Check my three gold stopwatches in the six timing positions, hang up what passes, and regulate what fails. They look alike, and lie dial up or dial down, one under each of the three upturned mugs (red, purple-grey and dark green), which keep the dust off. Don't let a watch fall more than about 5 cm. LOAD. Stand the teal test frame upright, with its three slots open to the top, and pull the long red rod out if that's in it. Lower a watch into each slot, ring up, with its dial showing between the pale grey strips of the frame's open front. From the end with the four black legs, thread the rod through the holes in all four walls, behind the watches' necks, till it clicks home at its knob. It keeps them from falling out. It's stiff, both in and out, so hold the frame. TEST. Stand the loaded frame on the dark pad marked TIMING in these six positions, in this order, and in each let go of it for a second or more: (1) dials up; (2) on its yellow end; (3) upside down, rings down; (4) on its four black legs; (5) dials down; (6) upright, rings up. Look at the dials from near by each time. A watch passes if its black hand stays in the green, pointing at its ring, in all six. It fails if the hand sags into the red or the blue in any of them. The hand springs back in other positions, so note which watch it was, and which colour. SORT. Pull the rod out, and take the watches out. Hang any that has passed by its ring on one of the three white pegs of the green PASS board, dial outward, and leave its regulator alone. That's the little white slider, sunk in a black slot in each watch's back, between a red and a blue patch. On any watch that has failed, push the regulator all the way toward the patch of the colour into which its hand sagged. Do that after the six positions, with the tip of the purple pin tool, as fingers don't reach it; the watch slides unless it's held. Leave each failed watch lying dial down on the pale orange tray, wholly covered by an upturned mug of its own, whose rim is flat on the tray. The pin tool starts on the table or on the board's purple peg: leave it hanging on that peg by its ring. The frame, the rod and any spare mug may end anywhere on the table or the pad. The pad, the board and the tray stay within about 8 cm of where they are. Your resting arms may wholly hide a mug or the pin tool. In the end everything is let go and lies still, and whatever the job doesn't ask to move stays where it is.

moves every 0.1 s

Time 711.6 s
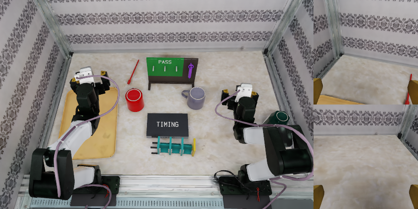C558 R580711390518525595598492483093 L419684396479514597598497522094

R490501501494494498500 L512509498492503500500
R480502501489489497500 L524518497485506499500
R471499502484484495500 L533524495478508499500
R465491505484480494500 L536520495477509498500
R462493504483478494500 L534519495476508497500
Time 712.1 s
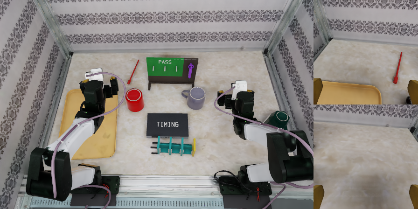C558 R574711391508538592599488496093 L429691395488533593599502512094

R462501500480477493500 L534525493475508497500
R462505496478477493500 L535531492472508498500
R461503495478476493500 L536535490471508498500
R461503495479476494500 L537533490471509497500
R462507495478476493500 L537531489472509497500
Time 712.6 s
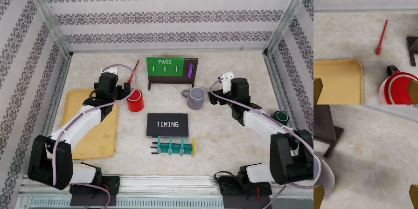C558 R561710393490558581596483524093 L443701393498561579600504500094

R463511493476477493500 L537530488472509497500
R464511491477477493500 L536529487472508497500
R473507490483482495500 L526521489479505497500
R477506489485484496500 L522518489481505497500
R480506490486486496500 L520516489483504497500
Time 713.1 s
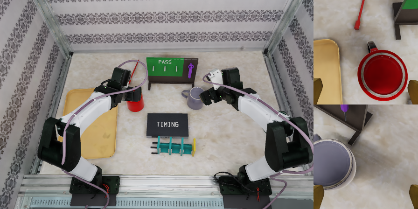C558 R552712393479575563587485547093 L454710391506580559599501489094

R479503494487486497500 L521514491484504497500
R479500494489487498500 L521512492485504497500
R485500493492490499500 L514508492489502498500
R485500493492490499500 L508504494493501498500
R485501494492490498500 L505501494495500498500
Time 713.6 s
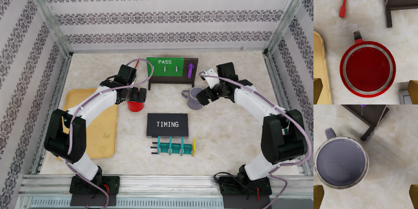C558 R547713392476582552582488556093 L459714390509587549599498485094

R483499497492490498500 L504500496496500498500
R484499496492490499500 L504499497497499499500
R485499495492490499500 L504499498497499499500
R485500494491490499500 L503499499
R486500494493491499500 L502501499
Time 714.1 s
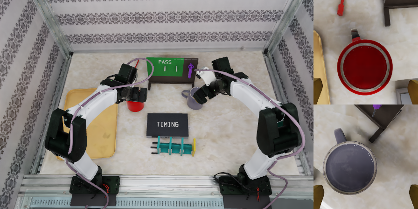C558 R544713393475586545577490563093 L460714389509587548599497485094

R489500493494493500500
R492499492496495500500
R493498494497496501500
R493498496498496501500
R493497497498496501500
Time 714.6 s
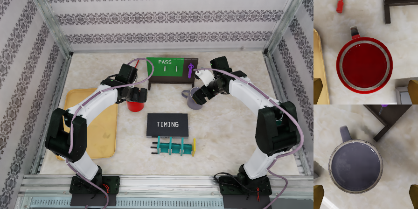C558 R542713392474587541575492565093 L460714389509588546599497486094

R494498498498496501500
R496499498
R498501498
R500501498
hold
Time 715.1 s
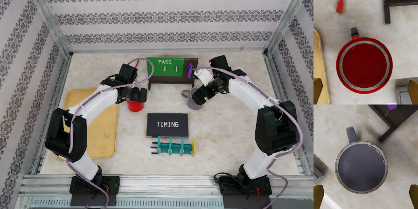C558 R541713391472588539573494568093 L460714389509588546599497486094

hold
hold
hold
R498502502499503501500 L500505503499503502500
R496505503498505501500 L501510504498506504500
R494508503497506502500 L501519507496505505500
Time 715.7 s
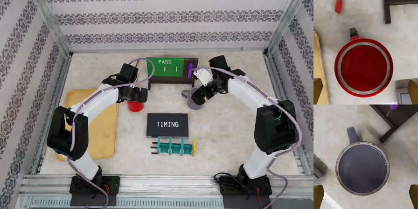C558 R540714391472588537573495568093 L460716390509589545599498485094

R494509504496508503500 L500525509495505505500
R494513506495507502500 L500526510494503504500
R494515509495506501500 L500522511495502504500
R494515508496504500500 L500515509497502502500
R496514505496504500500 L499508506499502502500
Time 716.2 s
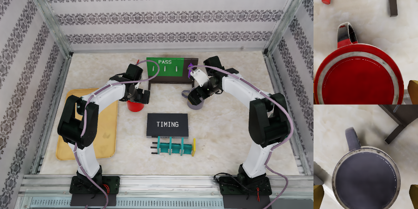C558 R538720393472591532575500566093 L462726393505593537599501483094

R497511504497503500500 L498505503
R498509505498503500500 L498503503
R497508505498503500500 L498503504
R497509504498503500500 L498503504500502501500
R498507503499503500500 L498503504
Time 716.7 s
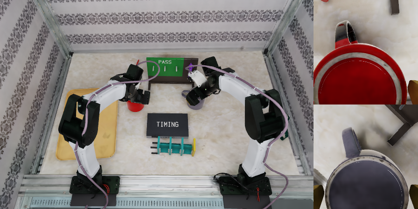C558 R536724395473592529575501566093 L462727393505593536598501483094

R498507503499503500500 L498502504
R498506504499503500500 L498501503
R499505504 L498501503
R500503503 L498501503
R500501502 L498501503
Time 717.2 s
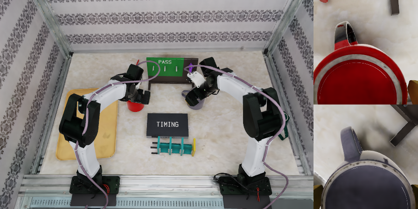C558 R536726395474592528575502566093 L462727393505593536598502482094

R500500502 L498501503
R500500502 L498500502
R500500502 L498500502
R500500502 L499499502
R501500502
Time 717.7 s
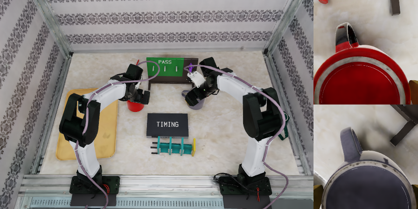C558 R536726395473592528577503564093 L461727394505593536598502481094

R501500502
R501500502
R501500502
R501500502
hold
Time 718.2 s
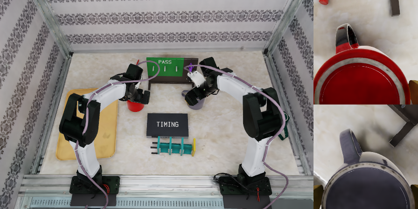C558 R536726395473592528577503564093 L461727394505593536598502481094

hold
hold
R501501500500500499494 L499500500500500500494
R501501500500500499494 L499500500500500500494
R501501500499499500488 L500500500500500500488
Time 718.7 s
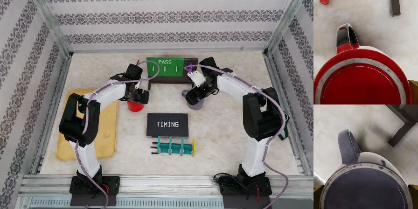C558 R536726396474592529577502563088 L461727394505593536598502481088

R500501499499499500488 L500500499500500500488
R500501499499499500488 L501500499500500500488
R500501499499500500488 L501500499500500500488
R500501499499500500494 L501500499500500500494
R500501499499500500494 L501500499500500500494
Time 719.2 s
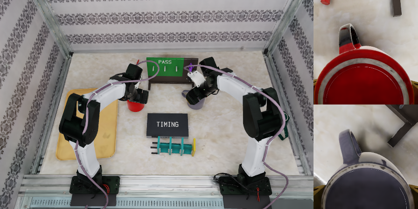C558 R536726396474592529577502563081 L461727394505593536598502481083

R500501499499500500494 L501500499500500500494
R500501499499500500504 L501500499500500500504
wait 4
R501484497502500501500 L499484499502500499500
R501468496504500502500 L499468497504500499500
R500452495506500502500 L497452497506500498500
R498436495508501503500 L495436497508500497500
R482439498511499504500 L486437512510499496500
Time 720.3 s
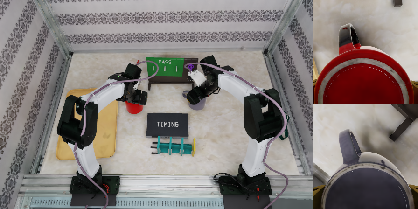C558 R536721394475593527577503563081 L460724390505594533598502481083

R466448500512498504500 L478442528513498496500
R456464499510497504500 L469453537512497497500
R455477498508498503500 L464465538510497498500
R457484502507500503500 L466473537508499499500
R458490506506501502500 L470480538507500499500
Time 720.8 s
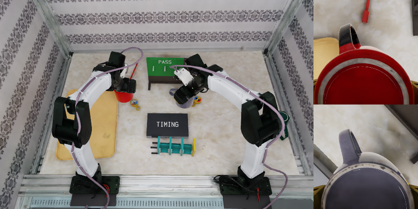C558 R519715391471591530572501569081 L446715401504592539599501488083

R470492509506502502500 L481485530506501500500
R471492509506501502500 L480485530506501500500
R469491511507501503500 L477482533507501499500
R462491512508500503500 L471480540508500499500
R469489510508500504500 L475479534508499500500
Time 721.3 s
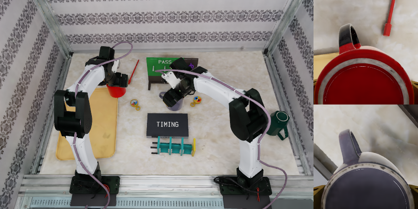C558 R507720390472592527570500571081 L436718410503592538600500491083

R479491511507501503500 L475480533508499500500
R487491514507503503500 L476481533507500500500
R489493517507503503500 L471482539507500500500
R491491516507503503500 L476481532507500500500
R490491515506502504500 L473481531507499500500
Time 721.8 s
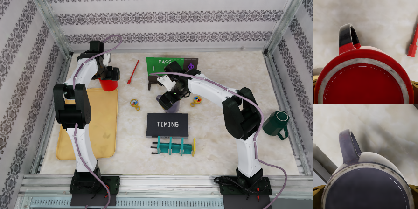C558 R505724389474593525570500571081 L426719419502592539600500495083

R490490516507501504500 L473481531506499500500
R489491515507501504500 L470481538507500500500
R490489514507501504500 L475480531507500500500
R490491514506501503500 L474485528506500501500
R490495514506501503500 L477488525504500500500
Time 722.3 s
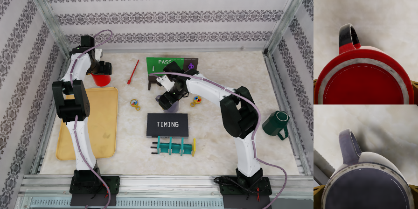C558 R504726390474594524570501571081 L416720428500592539600501499083

R491496513505501503500 L481489526504501500500
R493499511504501502500 L487493521504501500500
R493501510504501501500 L492495513503501500500
R494501509504501501500 L496496510502502500500
R495501508503501501500 L498495511503502500500
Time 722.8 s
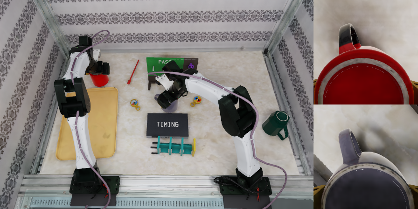C558 R503726392474593525570501571081 L411726432500594535600500500083

R496501507503501501500 L498490512505502500500
R496501507503501501500 L498488512505502500500
R497501506503501501500 L498491512505502500500
R497501506503501501500 L498494512504502500500
R497501506503501500500 L498496511503501500500
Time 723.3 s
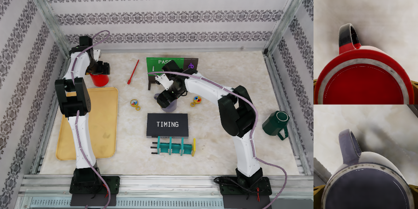C558 R502726393473593526570501571081 L411727433500594535600501499083

R498501504 L498499511503501500500
R499501503 L498501509
R499501503 L498501507
R500501502 L498501507
R501501501 L498501507
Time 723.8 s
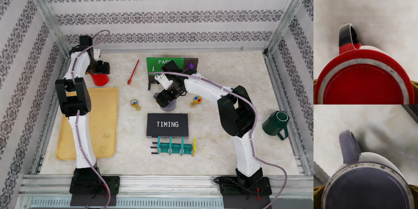C558 R501726393473592528571500571081 L411727434500594535600501499083

R502501501 L499501507
R502501500 L499501507
R502501500 L499501507
R502502500 L498501506
R502501500 L499501505
R502501500 L499501504
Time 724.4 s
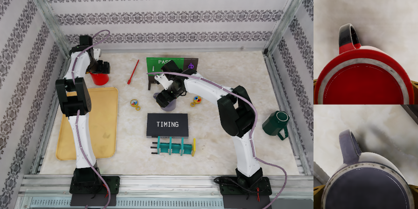C558 R501726394473592528571499571081 L411727435500593536600501498083

R502501500 L499501503
R502501500 L499501502
R502501500
R502501500
R502501500
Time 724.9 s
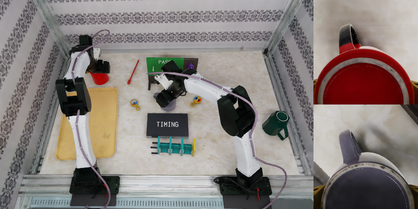C558 R501726394473592528571499571081 L411727436500593537600501498083

R502502500
R502502500
R502501500500500500514 L500501499499500499514
R502501500500500500512 L500501499499500499510
R501501499499500500508 L500501498498500500507
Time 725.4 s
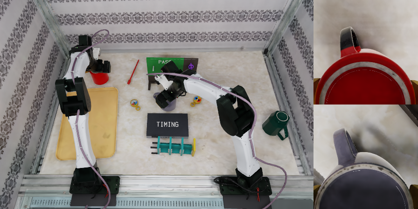C558 R502727394475592530571497570092 L411727437501592539600500498092

R498497496 L500500495
R497494496499499503500 L502499495
R497494496499499503500 L502500493497500501500
R498478497502499505500 L502485492500500501500
R497460497505499507500 L502469492503500501500
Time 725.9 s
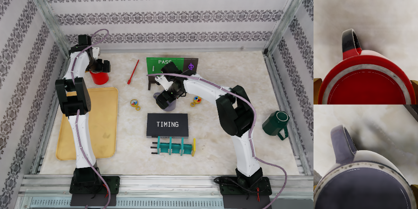C558 R502728394476593529571497570092 L410727437501592539600500498092

R510453494506502507500 L510463483504500501500
R522449490506505507500 L519457474505500501500
R526455489505506506500 L521456472505500501500
R533468490503508505500 L526460475507500501500
R538479489502510503500 L529470475506499500500
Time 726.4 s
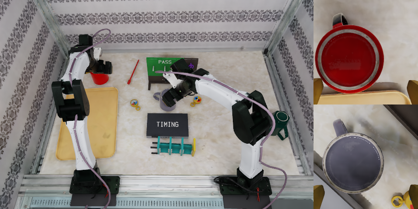C558 R511717390474590534575496566092 L417719427502592539600499495092

R542485486501510502500 L531480469504498500500
R528482493502508503500 L521482479504498500500
R527479495504508503500 L520480479505497500494
R531479494504509503500 L520478478506496500494
R541482488503511502500 L525479469505497500488
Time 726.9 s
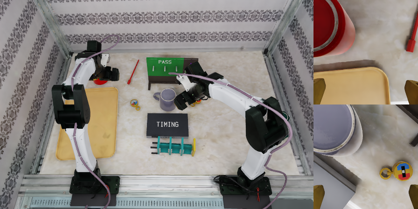C558 R523717385478591534580497560092 L426719418505593536600497494087

R531481494504509502500 L520479478505497501488
R531482494504509501500 L520479479506497501490
R533484491503509500500 L520482476505496501500
R542486487502511500500 L523485467503496501500
R534485491502509500500 L518484476504496501500
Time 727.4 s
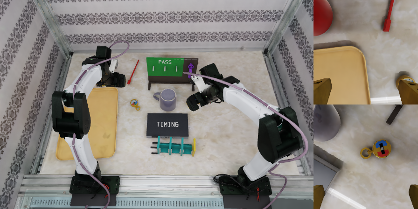C558 R539714382482591538587497549092 L438716406507593535599496491073

R534486489502509500500 L518483476505496501500
R536489486501509499500 L517485472504495501500
R544491481500510498500 L521487465503495501500
R535489486500508499500 L516486474503495501500
R534489485500507498500 L516486474503495500500
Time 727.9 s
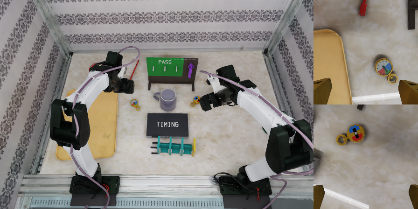C558 R552712379487590542593496537092 L449713396509593536599495489073

R536491483499506498500 L516489470502495500500
R544492479499507497500 L519492462501495501500
R533492482499505498500 L514491469501496501500
R530491481499504498500 L514492469501495501500
R533492481499505498500 L513494467500494501500
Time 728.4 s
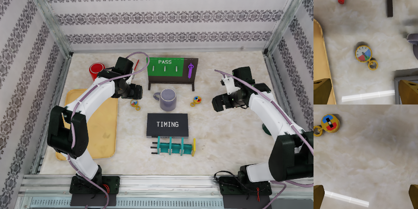C558 R567710375494590543596494527092 L458712387511593536599493488073

R540493477498506498500 L516496460499495502500
R531493481498505499500 L512495467500495502500
R528493481498503499500 L510496467500495501500
R529494480498503500500 L510498466500494501500
R535493477499505500500 L514499460500494502500
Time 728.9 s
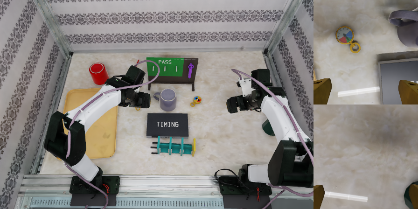C558 R583709371502591542599492515092 L468712375512594533599492487073

R526493480499503500500 L510497468500495502500
R522493481499502500500 L509498469501494502500
R525494481499502501500 L508499468501493502500
R532493479499504501500 L511500463500494502500
R524493482499503501500 L507498470501495501500
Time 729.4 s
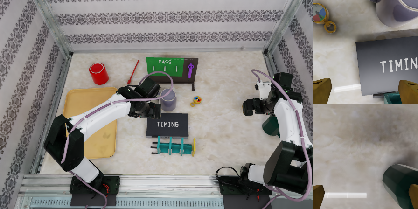C558 R598708365508591540599490503092 L479713363514594531598491484073

R521491484499502501500 L505499472501494501500
R523490484500502501500 L506500470501493502500
R532488483501504500500 L511500465501494502500
R523487488 L507500471501495502500
R522486491501502500500 L505501473501494502500
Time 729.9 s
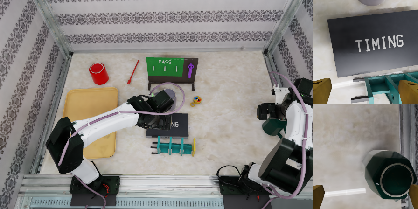C558 R610709359513592537599489493092 L488713352516594529598489483073

R526486492501502500500 L506501473501493502500
R534486489501504501500 L511502469501493502500
R525490491501503501500 L507502475501494502500
R508491496 L507503478501494503500
R496492501501496502500 L511502478501494503500
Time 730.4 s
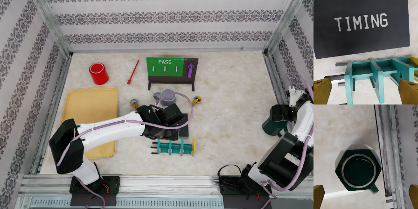C558 R622707355517592536598487485092 L496714341517595527598487484073

R494492502501496502500 L515501475501494502500
R494492502501497502500 L512499479502495501500
R494492502501497502500 L507498484502494502500
R495493502501498502500 L504498489503493502500
R496496501 L505499490503494502500
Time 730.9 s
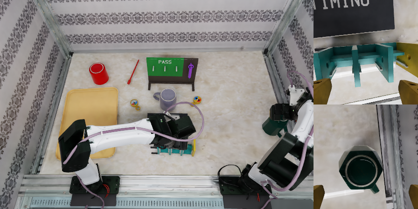C558 R621705356515592537599488488092 L505715331518595525598486484073

R497498500 L503499490503495502500
R498500500 L501499492503495503500
L499498495504495503500
L497498496504496503500
L496498497504496503500
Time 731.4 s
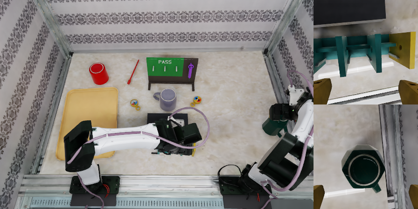C558 R621705355514592537599489488092 L508716327518595524598485485073

L497498498504496502500
L498498497504496502500
L496497499504496502500
L495497501504497502500
L493497504504496503500
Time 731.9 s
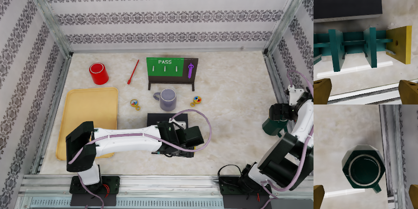C558 R620705355514592537599489488092 L510716325518595524598485485073

L492497504504497503500
L492497504504497503500
L492497504504497503500
L493497503504497502500
L495497502503498501500
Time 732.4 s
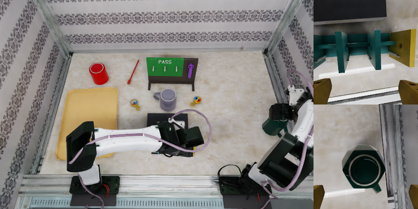C558 R620705355514592537599489488092 L508716326516595526598487487073

L497498501
L498498500
L499498500
hold
hold
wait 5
